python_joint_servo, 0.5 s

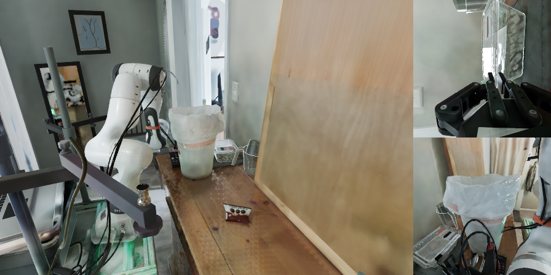R joints 59 28 7 -127 -97 96 65, 453 381 75, 95 -29 -9, -8 3 -100, 13. Camera 77 -878 635, 26 89 -37, 96 -28 0
arm.servo_j([1.030, 0.491, 0.121, -2.218, -1.687, 1.670, 1.134])
arm.gripper.move(0.013)

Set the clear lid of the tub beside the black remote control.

arm.servo_j([1.035, 0.487, 0.123, -2.222, -1.680, 1.666, 1.134])
arm.gripper.move(0.012)
